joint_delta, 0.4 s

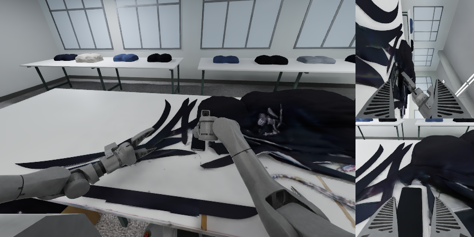R joints -65 -2 -20 -100 45 -58 -54, 442 -106 81, 77 -8 -64, -11 -99 0, 93. L joints 40 75 92 -94 -147 13 -47, 313 158 144, 69 -72 1, -1 0 100, 104. Base. Camera -235 27 593, 85 1 -52, 0 -100 -2

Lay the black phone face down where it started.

R473454559378557381525502 L500500500500500500500501 B500500500
